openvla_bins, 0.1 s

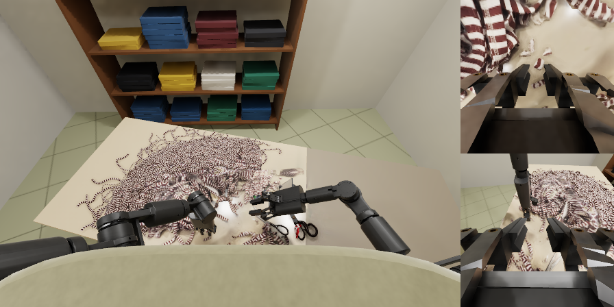R 93 216 796, -78 31 54, 14 -76 63, 32. L -114 375 950, 2 65 76, 99 7 -9, 23. Base. Camera 986, -2 -64 -77

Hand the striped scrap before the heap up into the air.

128 128 128 128 128 128 104 128 129 128 128 128 128 74 128 128 128
